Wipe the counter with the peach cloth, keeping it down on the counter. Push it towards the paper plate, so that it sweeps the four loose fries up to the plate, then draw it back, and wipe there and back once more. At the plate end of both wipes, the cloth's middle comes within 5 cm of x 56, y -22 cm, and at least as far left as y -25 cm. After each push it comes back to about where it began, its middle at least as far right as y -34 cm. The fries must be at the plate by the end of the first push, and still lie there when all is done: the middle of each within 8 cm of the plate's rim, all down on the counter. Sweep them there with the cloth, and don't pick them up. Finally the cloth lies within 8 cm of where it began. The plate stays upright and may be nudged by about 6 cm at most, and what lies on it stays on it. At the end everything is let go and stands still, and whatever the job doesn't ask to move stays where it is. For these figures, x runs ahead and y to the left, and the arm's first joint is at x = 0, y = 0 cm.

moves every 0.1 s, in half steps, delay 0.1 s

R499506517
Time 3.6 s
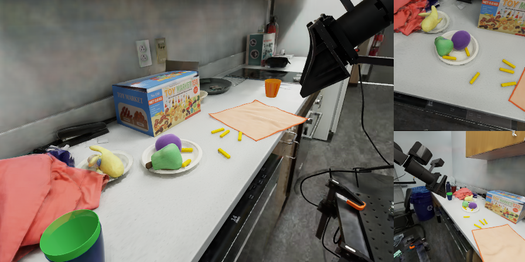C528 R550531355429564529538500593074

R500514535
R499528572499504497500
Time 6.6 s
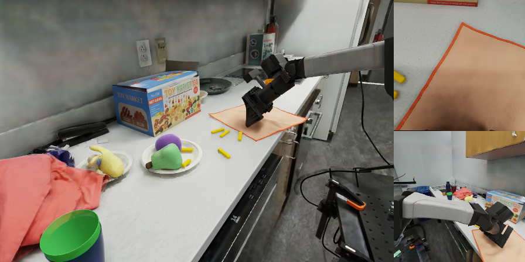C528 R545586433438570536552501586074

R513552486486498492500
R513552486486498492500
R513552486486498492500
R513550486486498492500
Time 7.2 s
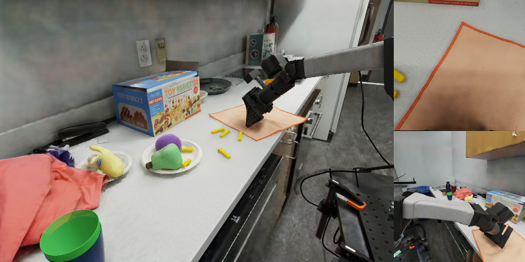C528 R545586434437569536551502586074

R511548485487500490500
R513546486487500490500
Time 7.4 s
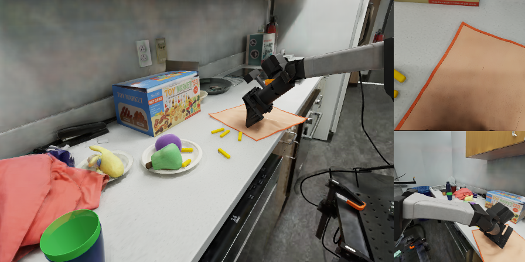C528 R545586434437569535550502586074

R513546486487502490500
R514546484487502490500
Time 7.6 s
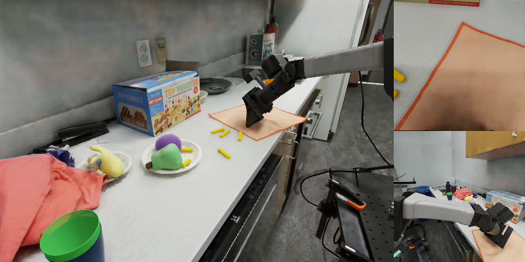C528 R545586434437569535550501586074

R514546484487502490500
R514546484486502492500
R506536481488502492500
R499526478490502493500
R483526464490502493500
R469528451491502491500
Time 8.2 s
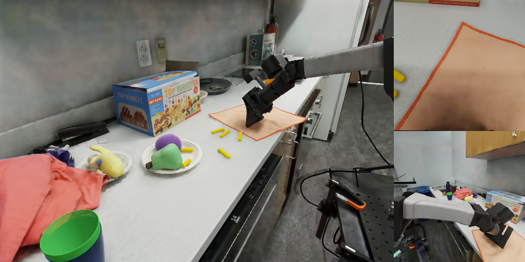C528 R545586434437569535550501586074

R447528432491502491500
R427528413491502491500
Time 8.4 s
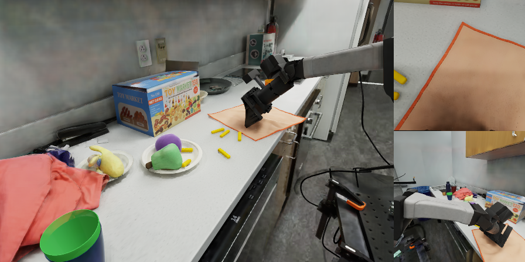C528 R543586433437569536550501586074

R417528397489502491500
R417528391487504490500
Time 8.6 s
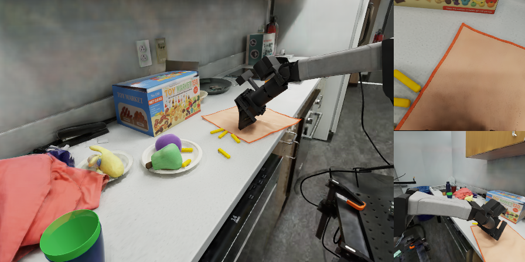C528 R535586428436568536549500587074

R427530393487508490500
R434530403490510489500
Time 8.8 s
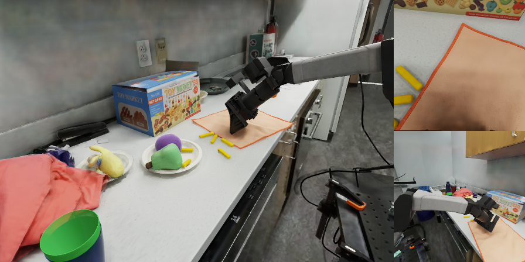C528 R526586420436569534547500588074

R451528419490510489500
R460528432490510489500
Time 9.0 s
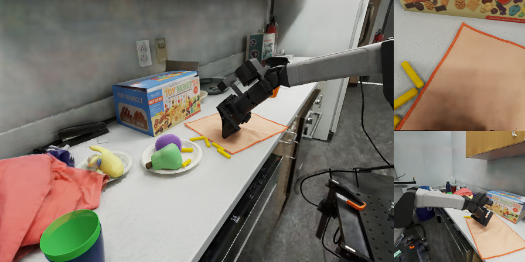C528 R520586413436569534547500588074

R477528453491510490500
R489528466491510490500
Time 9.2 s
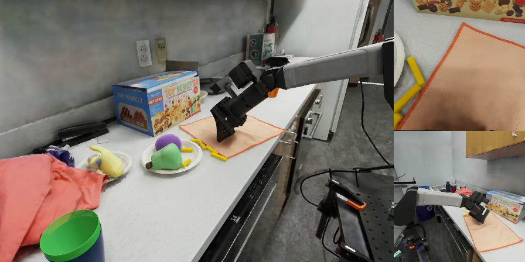C528 R516586409436569534548500588074

R502528477491508490500
R504528482491506490500
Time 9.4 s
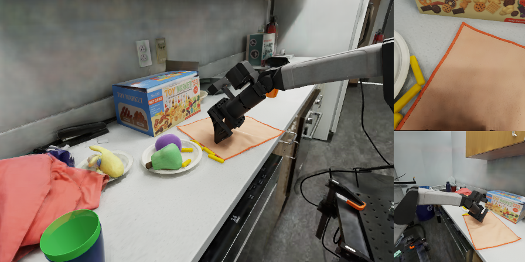C528 R514586408437569535549500587074

R506528483491506491500
R506528483491504491500
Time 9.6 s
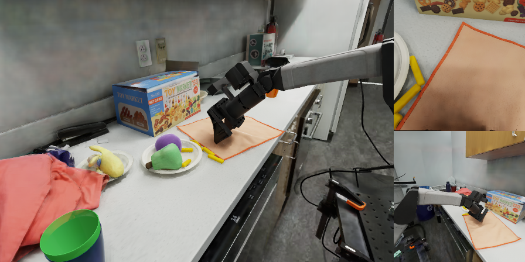C528 R514586407437570535549500587074

R506528481491504491500
R506528481491504491500
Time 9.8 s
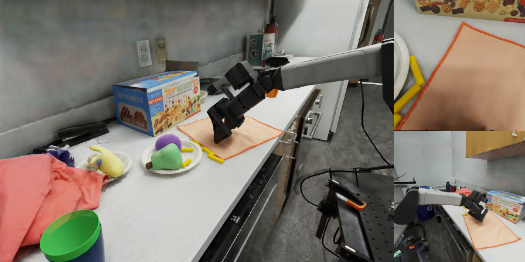C528 R514586407437570535549500587074

R506526483491504491500
R507526484492502492500
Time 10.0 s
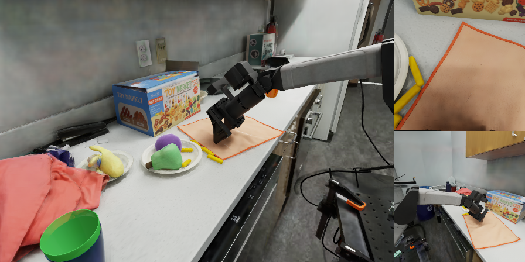C528 R514586407438570536551500586074

R509526484492500492500
R509526484492500492500
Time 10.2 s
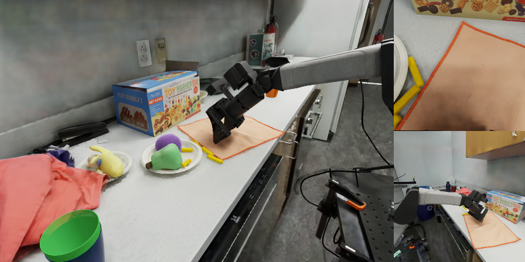C528 R514586407439570537551500586074

R509526484492500492500
R521526496492498492500
R533526508492498492500
R560526533492498492500
R582526552492496492500
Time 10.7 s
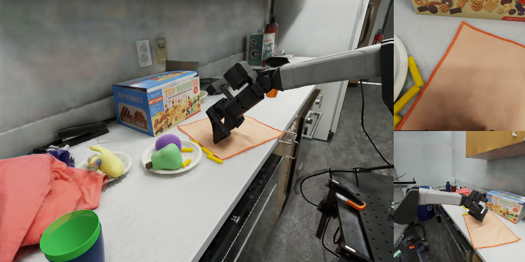C528 R514586407438570536551501586074

R615526582492498492500
R640526600493502490500
